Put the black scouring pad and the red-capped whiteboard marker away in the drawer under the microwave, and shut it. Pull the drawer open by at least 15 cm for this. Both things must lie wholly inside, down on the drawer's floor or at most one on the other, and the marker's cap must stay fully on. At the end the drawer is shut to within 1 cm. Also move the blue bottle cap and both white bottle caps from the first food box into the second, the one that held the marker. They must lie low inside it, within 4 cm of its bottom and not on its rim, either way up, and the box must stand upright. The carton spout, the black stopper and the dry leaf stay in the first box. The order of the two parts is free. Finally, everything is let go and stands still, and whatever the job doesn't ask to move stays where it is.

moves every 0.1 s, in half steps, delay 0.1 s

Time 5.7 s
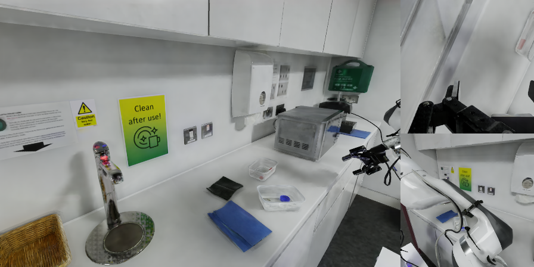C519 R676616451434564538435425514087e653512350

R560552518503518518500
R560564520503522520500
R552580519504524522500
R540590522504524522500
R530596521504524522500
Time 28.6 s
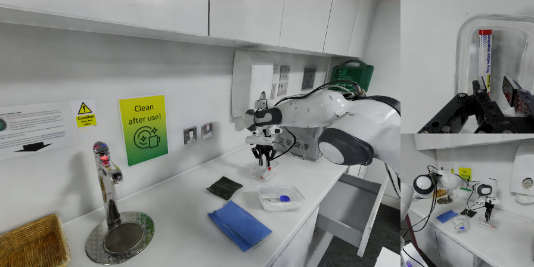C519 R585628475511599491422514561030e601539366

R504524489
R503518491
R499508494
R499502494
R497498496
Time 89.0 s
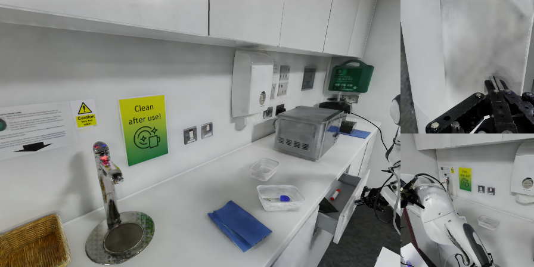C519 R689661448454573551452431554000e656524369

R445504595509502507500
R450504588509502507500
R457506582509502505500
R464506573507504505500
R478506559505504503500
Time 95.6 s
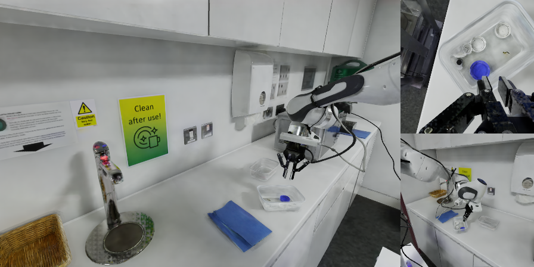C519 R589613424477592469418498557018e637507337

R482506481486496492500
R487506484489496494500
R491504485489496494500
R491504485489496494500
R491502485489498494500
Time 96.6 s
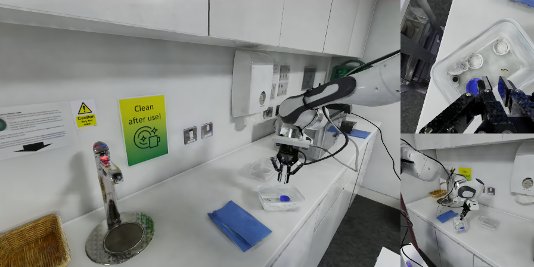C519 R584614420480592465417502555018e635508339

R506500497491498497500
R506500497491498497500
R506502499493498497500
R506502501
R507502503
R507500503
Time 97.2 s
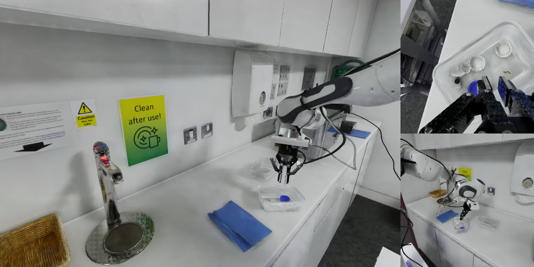C519 R584614420481591462416506554018e634509340

R504498501
hold
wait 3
R488520480
R477540461
R469558447
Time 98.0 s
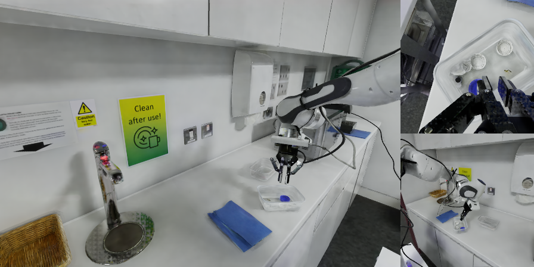C519 R584615419482590461416507554018e633509341

R470554452
R473556462505504503500
R477552473505506503500
R480550479505506505500
R481540485505506505500
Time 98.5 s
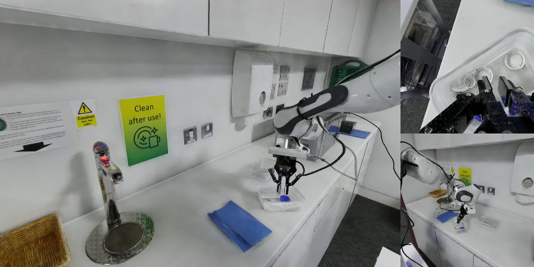C519 R581625412484590460415508552018e632509340

R482538487505506505500
R480534489505504505500
R480532489503504506500
R483526493503504506500
R483520495505502505500
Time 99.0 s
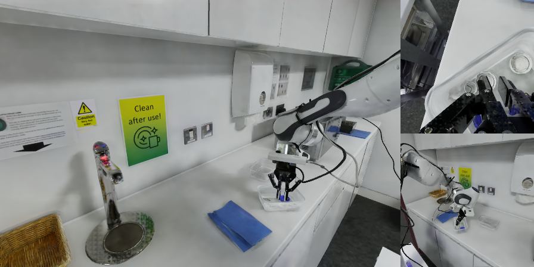C519 R581629410484590460416508553018e631509341

R486514498505502505500
R484512499505502505500
R486510498505502505500
R486510498505502505500
R487510496
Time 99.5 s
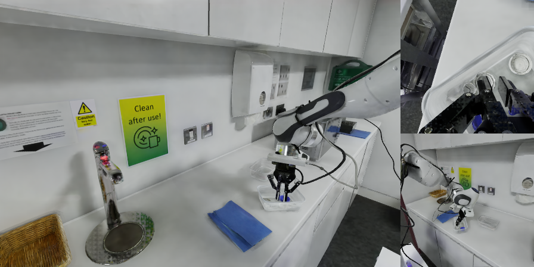C519 R579630411483591462416507554018e631509341

R493506495
R497508496
R500510498
R502514500
R502516500
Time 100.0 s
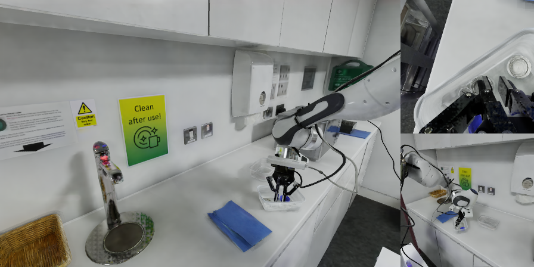C519 R579632410481591462416505554018e631509341

R500516502
R500512502
R499508504
R499504504
R499502504
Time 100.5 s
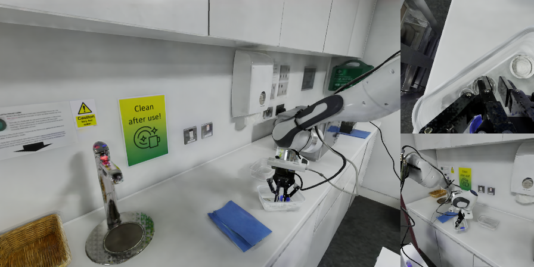C519 R579634410481591463416505554018e630510341

R499502504
R499502504
R499502504
R499502504
R499500504
R499500504
R499498504
hold
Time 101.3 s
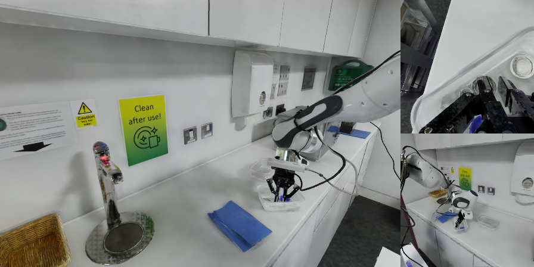C519 R579634410481591463416505554018e630510342

hold
hold
R502500498498500500482
R502500498498500500482
R502498498498500500485
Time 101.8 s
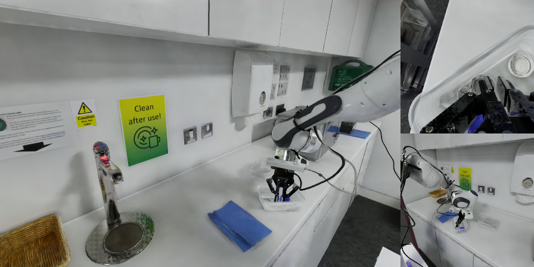C519 R578634410481591463416505554006e630510342

R502498498498500500494
R502498498498500500495
R502498498498500500495
hold
hold
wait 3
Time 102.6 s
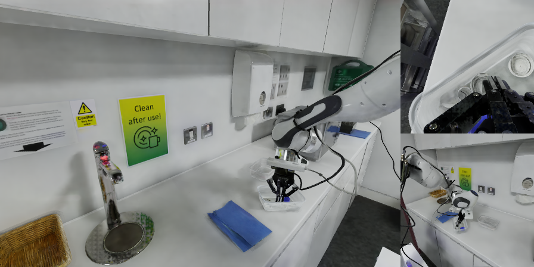C519 R579634410481591462416505554005e630510342

hold
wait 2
R498482500
R494462503
R497434507
R502410510
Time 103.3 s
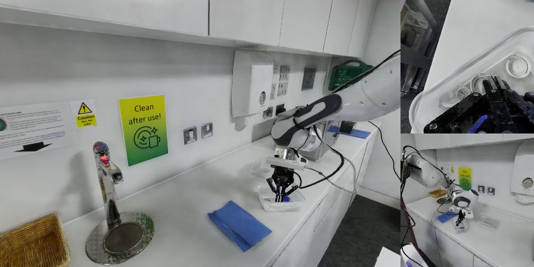C519 R577630411480590461415505553005e631509341

R508392513
R517382513503502495495
R518414509503502493495
R519448503503504493495
R516480499503504493495
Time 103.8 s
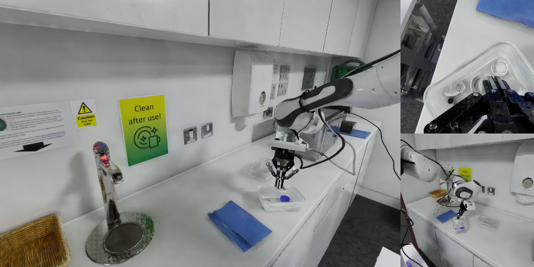C519 R577614413479590461415503553005e634508338

R516496497503504491495
R515500495503502491495
R515500495503502491495
R511498494
R505496495
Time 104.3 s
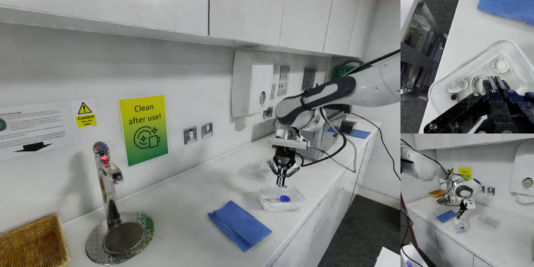C519 R579614414481590462416505554005e634508337

R503496493
R503498493
R503500495
hold
hold
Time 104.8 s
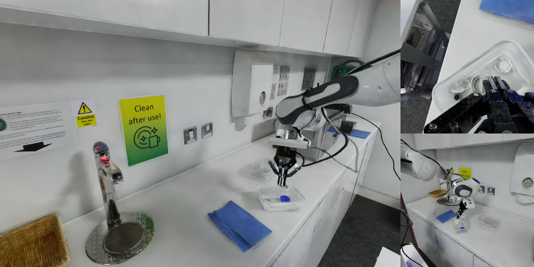C519 R579613413482591462416506554005e635507336

hold
R496502503
R497502505
R497502505
R499502504
R499502504
R499502504
R499502504
R499502504
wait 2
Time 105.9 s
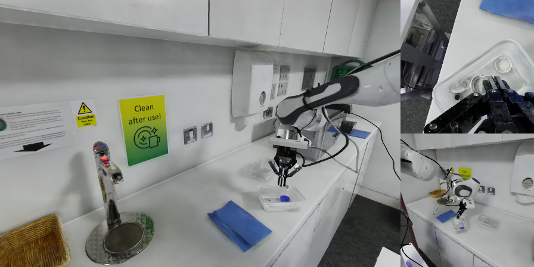C519 R579613413482591463416505554005e635508337

hold
R497500531502504500495
R496498562506508497495
R494496582507512495495
R493496599507514491495
R492498605508516488495
R492500605506514489495
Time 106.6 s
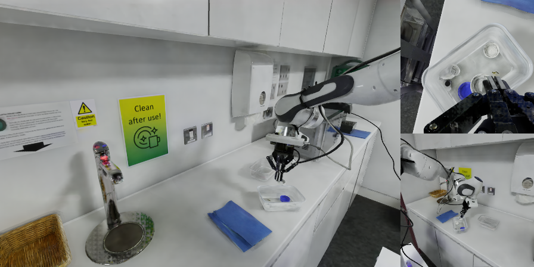C519 R579612424481593468420504560005e633509341

R492502607508514488495
R492500609508516486495
R492500607508516486495
R490498609508516486495
R491498611508516488495
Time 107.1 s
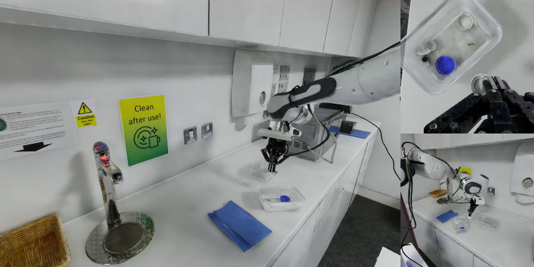C519 R577611443483596477426504568005e627514350

R492498607506514489495
R494504607508516486495
R494510607508516486495
R493514599508516486495
R492540583508518486495
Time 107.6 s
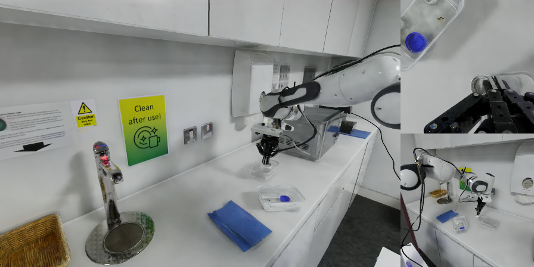C519 R577613460487598485433503575005e621521359

R493562564509518484495
R494572550510518486495
R494556534506512489495
R493546519505508491495
R494538511503504493495
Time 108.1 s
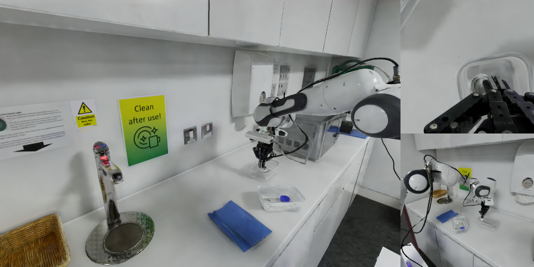C519 R576623467490599489439503580005e618526364

R493534507
R494528503
R494526501
R494524499
R494522499
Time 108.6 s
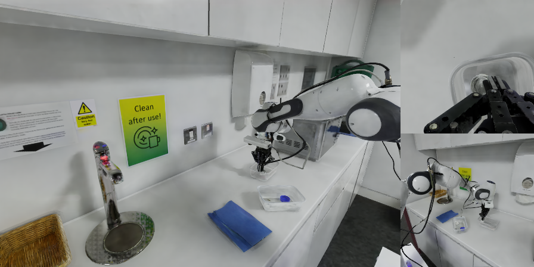C519 R576629468492599490440503580005e616528365

R493522497
R493522497
R493522497
R493516497
R491510497
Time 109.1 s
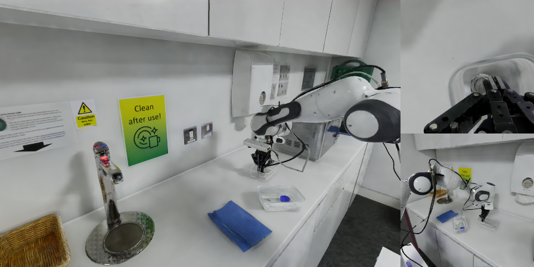C519 R577632468493599490440504580005e615529366

R491506497
R491504497
R491504497
R491504497
R491502497
R493502497
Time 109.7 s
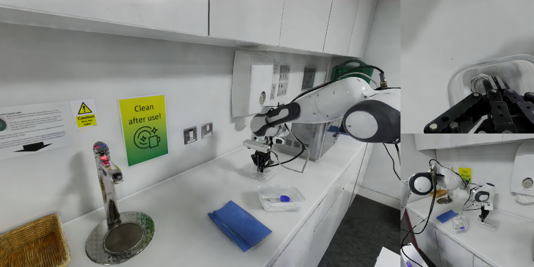C519 R576633468493599490440504580005e615529366

hold
hold
hold
hold
hold
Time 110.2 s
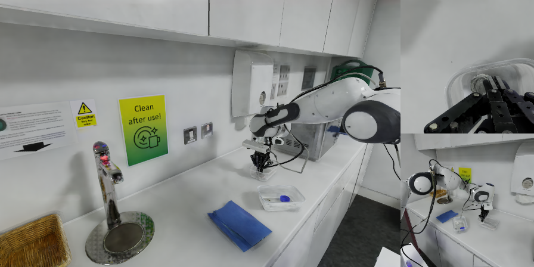C519 R575633468493599490441504580005e615529366

hold
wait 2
R500500500500500500514
R500500500500500500507
R502500500500500500507
hold
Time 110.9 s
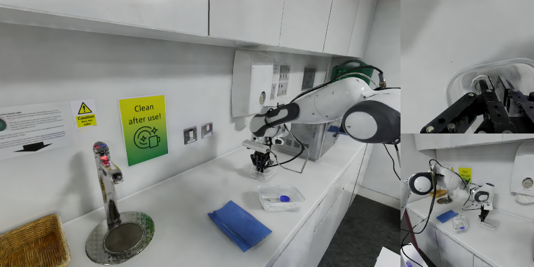C519 R575633468493599490441504580011e615529366

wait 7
R500496500
R500494500
R500456502502496500500
R503418504504492499500
R503384495511478494500
R509364484516464487500
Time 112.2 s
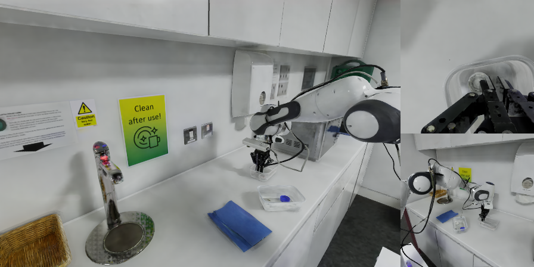C519 R575624470493600495437500578012e616525362

R516382451519456482506
R521410421519454482506
R525448421514464485500
R528476412514466487500
R532492405514466487500
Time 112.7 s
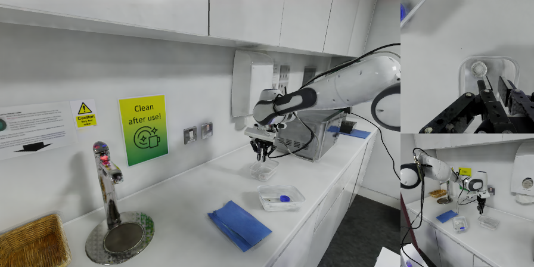C519 R575610462501600505423498564018e621517351

R533498399516466487500
R530498391518464489500
R529494385518464489500
R527492386519464491500
R525490384519464491500
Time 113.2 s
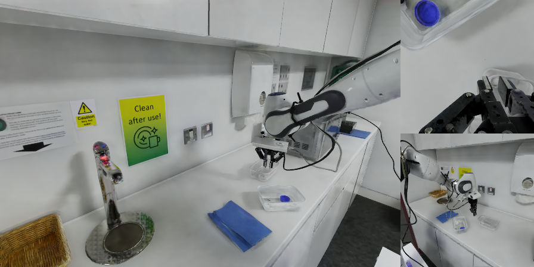C519 R579612444507598516410499544018e632508337

R525490384521466490500
R523490388521466490500
R522498391523464490500
R523506395525462490500
R520506415521468492500
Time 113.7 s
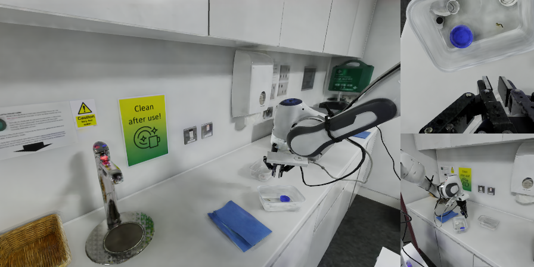C519 R582613428509596528403501526018e643505325

R518530438521466490500
R518548462523464490500
R515548479521470490500
R513552496515482493500
R510544510509490494500
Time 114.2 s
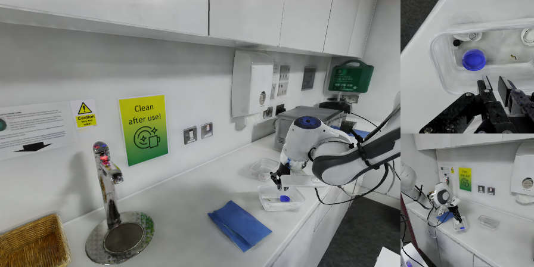C519 R584622418506592539400504507018e648504320

R508540523506496497500
R504530526506498497500
R502528526505498495500
R500524524505498495500
R500518524504498497500
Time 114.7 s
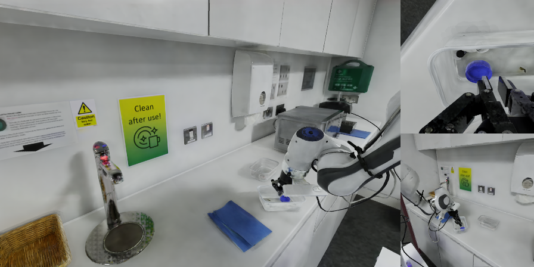C519 R585629419506591540400504506018e645504322

R498510523
R498502523506498497500
R498498523505498495500
R497496521505498495500
R497496521506498497500
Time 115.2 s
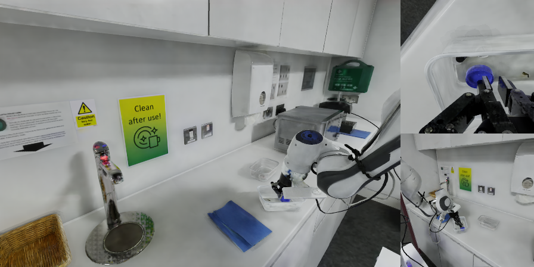C519 R585631420506591540400504506018e643505324

R497496521506498497500
R499496518
R498498513
R497506507
R498512502
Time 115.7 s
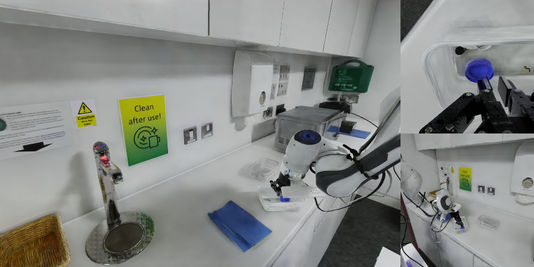C519 R585630422507590542400505505018e642505325

R500518500
R502520500
R500516498
R500510498
hold
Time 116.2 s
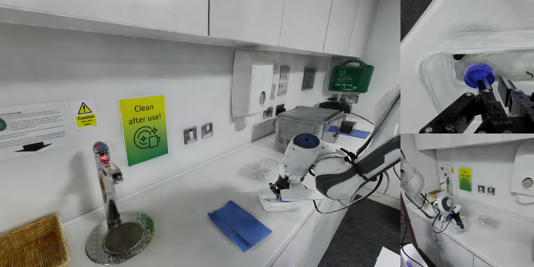C519 R585634422507590542400505505018e640505327

hold
hold
hold
hold
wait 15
R502500500500500498482
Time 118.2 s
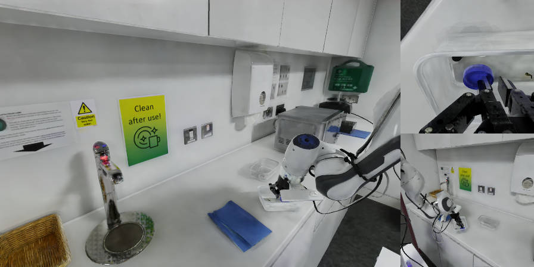C519 R585633422507590542400505505017e640505327

R502500500500500498482
R502500502500500498485
R502500502500500498495
hold
hold
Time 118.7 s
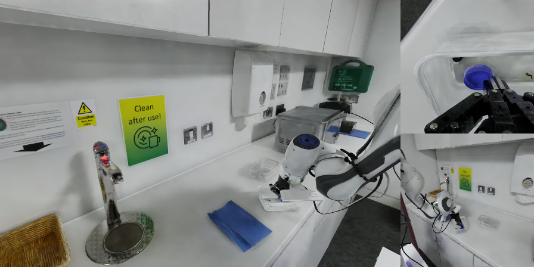C519 R585633422507590542400505505003e640505327

hold
hold
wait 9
R496480499
R495462497
R494434489
